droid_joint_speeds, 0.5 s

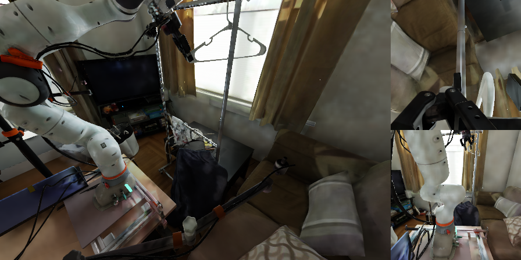R joints -4 -31 -9 -101 -15 98 16, 415 -171 971, 41 -27 -87, 51 86 -2, 53. Camera -76 -652 1068, 61 55 -57, 67 -74 0

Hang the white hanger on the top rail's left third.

[0.00, 0.00, 0.00, 0.00, 0.00, -0.01, 0.00, 1.00]
